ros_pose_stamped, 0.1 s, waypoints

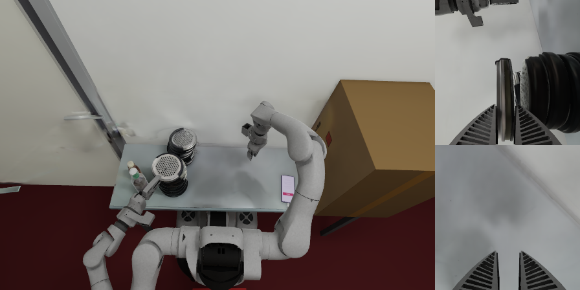R 512 -170 125, 0 0 -100, 70 -71 0, 29. L 310 294 218, 89 -44 -8, -3 11 -99, 24. Camera -152 25 1295, 53 0 -85, 4 -100 3
right_pose: {position: {x: 0.5116, y: -0.1702, z: 0.1253}, orientation: {x: 0.926, y: 0.379, z: -0.001, w: 0.001}}
right_gripper: {position: 0.0286}
left_pose: {position: {x: 0.3096, y: 0.2942, z: 0.2181}, orientation: {x: -0.360, y: 0.639, z: -0.562, w: 0.383}}
left_gripper: {position: 0.0242}

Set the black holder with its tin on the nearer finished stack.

right_pose: {position: {x: 0.5116, y: -0.1699, z: 0.1257}, orientation: {x: 0.926, y: 0.379, z: 0.000, w: 0.001}}
right_gripper: {position: 0.0302}
left_pose: {position: {x: 0.3096, y: 0.2939, z: 0.2130}, orientation: {x: -0.357, y: 0.641, z: -0.561, w: 0.384}}
left_gripper: {position: 0.0091}
